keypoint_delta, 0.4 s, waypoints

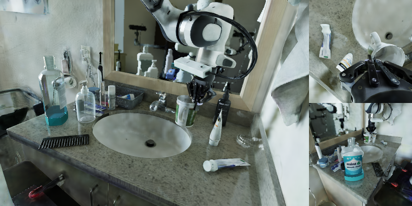R 182 265 624, -5 100 4, -56 -6 83, 6. Camera 397, 3 39 92, 100 -9 0

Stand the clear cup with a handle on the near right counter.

R433496332498499508523499506
